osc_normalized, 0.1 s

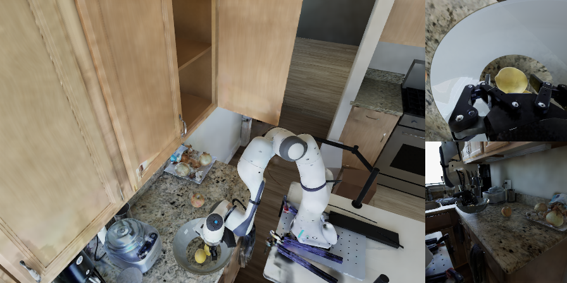R 402 335 34, 13 -17 -98, -57 79 -22, 87. Camera 114 932 1273, 33 -70 -64, -91 -42 0

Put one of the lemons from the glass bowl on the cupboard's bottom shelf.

[0.000, 0.000, 0.000, 0.000, 0.000, 0.000, -0.91]
